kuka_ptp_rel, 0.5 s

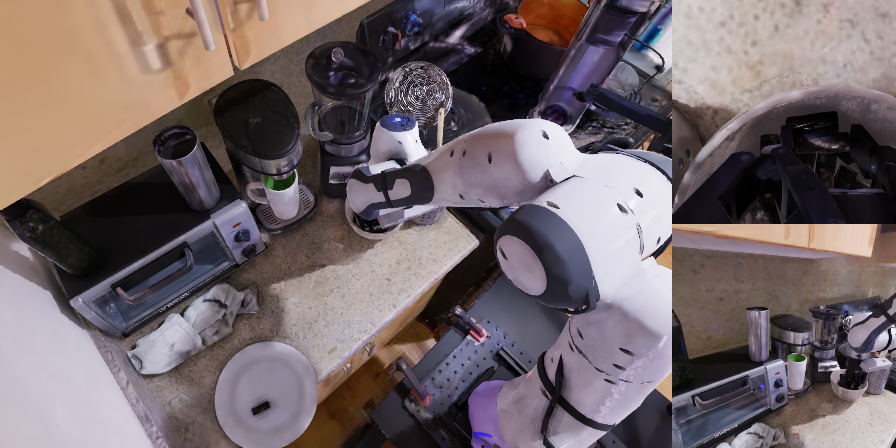R joints -14 16 -2 -131 10 141 -4, 485 -114 35, -9 12 -99, 34 94 9, 46. Camera 202 303 1006, 33 -32 -89, -70 -72 0

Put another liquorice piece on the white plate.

PTP_REL {A1 -0.02, A2 0.00, A3 -0.02, A4 -0.07, A5 0.02, A6 0.14, A7 -0.06}
GRIP(46.2)
